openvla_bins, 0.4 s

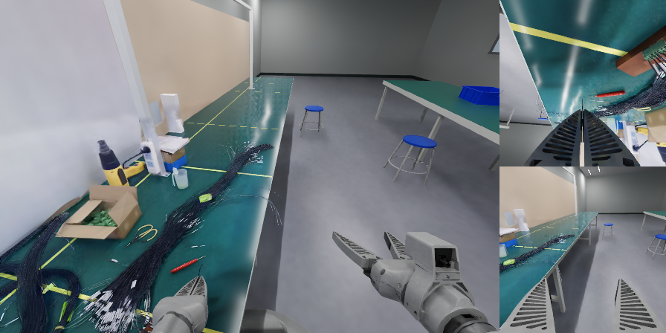R 276 173 499, -2 -18 98, 100 1 2, 119. L -135 308 536, 0 5 100, -100 6 0, 2. Base. Camera 639, -1 -85 -53

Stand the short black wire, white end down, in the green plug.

128 128 128 128 128 128 253 82 159 96 145 97 124 1 128 128 128
